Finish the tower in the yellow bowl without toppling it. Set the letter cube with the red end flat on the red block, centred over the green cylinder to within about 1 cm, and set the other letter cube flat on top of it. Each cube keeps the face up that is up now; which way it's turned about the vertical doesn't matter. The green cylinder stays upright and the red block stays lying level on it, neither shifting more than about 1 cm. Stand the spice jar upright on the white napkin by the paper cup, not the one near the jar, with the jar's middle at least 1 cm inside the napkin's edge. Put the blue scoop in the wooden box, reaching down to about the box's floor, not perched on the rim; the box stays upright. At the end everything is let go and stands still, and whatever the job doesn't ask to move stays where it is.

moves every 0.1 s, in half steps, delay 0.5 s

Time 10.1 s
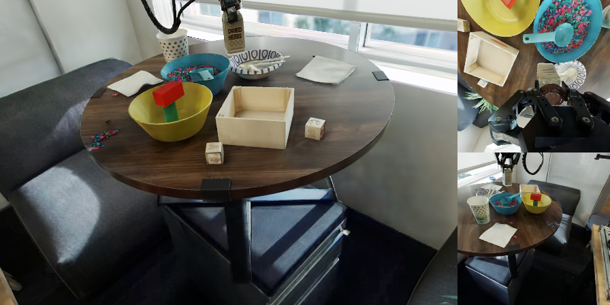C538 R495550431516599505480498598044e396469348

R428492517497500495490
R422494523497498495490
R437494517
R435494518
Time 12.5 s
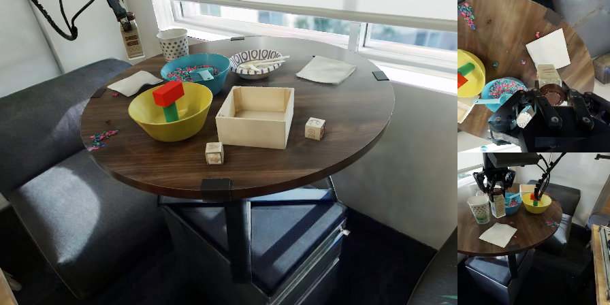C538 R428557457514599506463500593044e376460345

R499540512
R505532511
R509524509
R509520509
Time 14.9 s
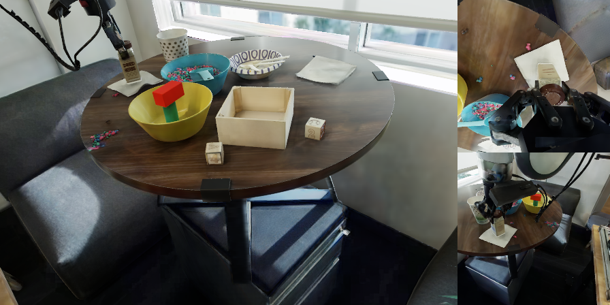C538 R424574460516599506463500593044e377463351

R499502498
R499504498
R499506498
R499508498
R499510498
R499508498500498500522
R499506498500498500522
R500502500502498499522
R500502500502498499515
R499470498502500499506
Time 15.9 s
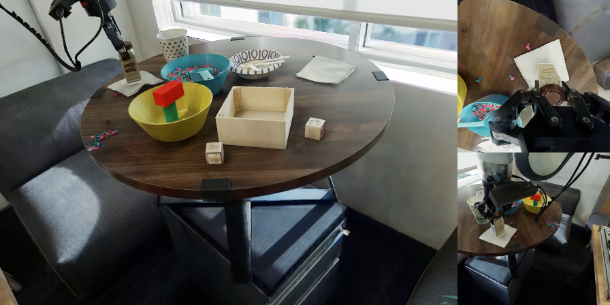C538 R424575459516599506463500593044e377463351

R499438498
R505412493498488501500
R511398481496478502500
R527422469494464505475
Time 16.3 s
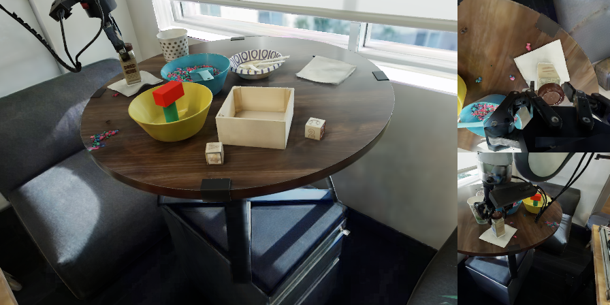C538 R424575460516599506463501593066e377463351

R541452457493454508475
R554484451492448511478
R559504449492446511488
R558512449492444511500
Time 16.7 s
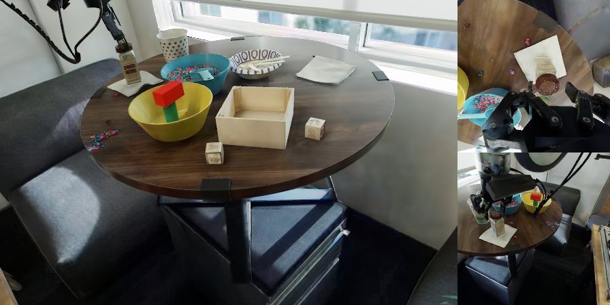C538 R427563460518598507458501591065e377462349

R554514451492442511500
R551516455492442511500
R550520457492442511500
R551520459492444511500
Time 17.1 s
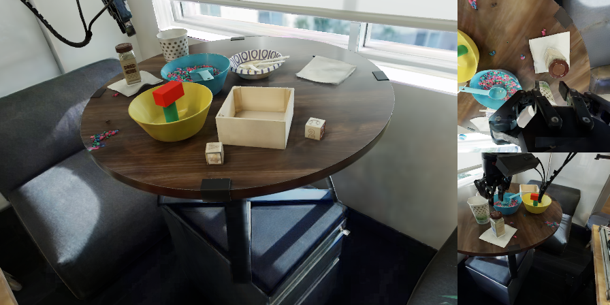C538 R435559455516598507440504580041e377460345

R555520462495444512500
R556518464495444512500
R558516465495442512500
R559516466495442512500
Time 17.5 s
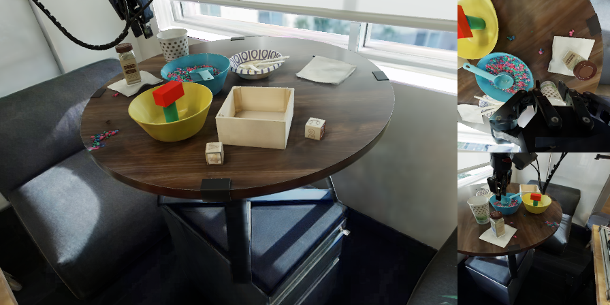C538 R445560448512599506420506560041e380460344

R560516468495442512500
R559516471495444512500
R559516471495444512500
R557514474497446513500
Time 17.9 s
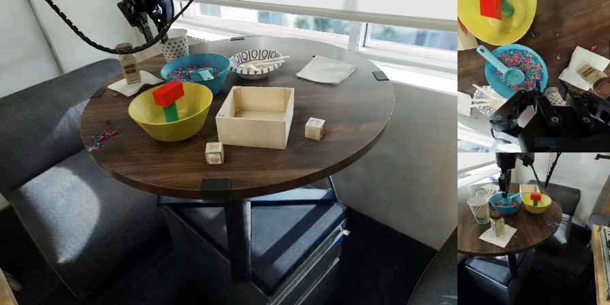C538 R455562441509599505407507535041e384461344

R550514480497452513500
R541512484499458512500
R531510491501468511500
R522508496503476510500
